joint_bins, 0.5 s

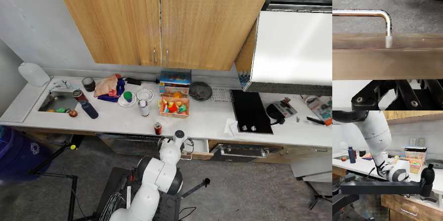R joints -10 40 5 -115 -6 154 -18, 579 -52 52, -4 0 -100, -30 95 2, 28. Camera 188 -96 1340, 49 18 -85, 36 -93 1

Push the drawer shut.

128 128 128 127 126 129 130 129
